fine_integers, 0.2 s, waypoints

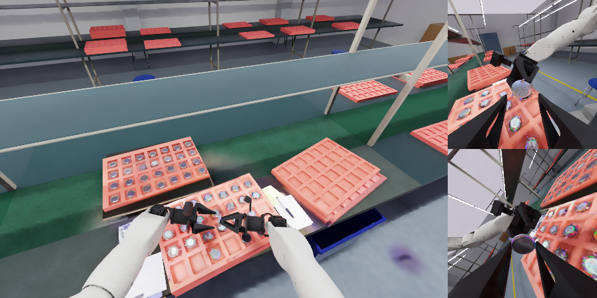R 542 52 219, 8 100 4, 58 -1 -82, 42. L 544 94 220, -9 -99 -5, -99 9 -14, 56. Base. Camera 157 60 948, 74 -1 -68, -1 -100 1
54177,5247,21878,-14989,-4094,-5564,4231,54420,9374,21999,11056,-13925,12234,5556,0,0,0

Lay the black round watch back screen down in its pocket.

54177,5247,21878,-14980,-4095,-5564,3112,54569,9391,22083,11084,-13905,12284,5744,0,0,1
